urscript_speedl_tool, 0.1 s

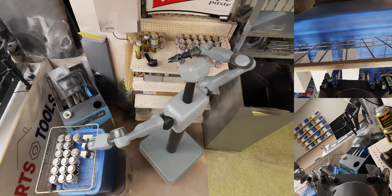R 178 1297 1137, -94 34 -11, 11 56 82, 89. L -506 1730 478, -35 94 -1, -5 -3 -100, 55. Camera 1503, 0 86 51, 100 0 0

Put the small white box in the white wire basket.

speedl(in_tool([0.000, 0.000, 0.000, 0.00, 0.00, 0.00]), a=5) # right
rq_move(0) # right
speedl(in_tool([-0.010, -0.003, -0.011, 0.00, 0.00, 0.00]), a=5) # left
rq_move(96) # left
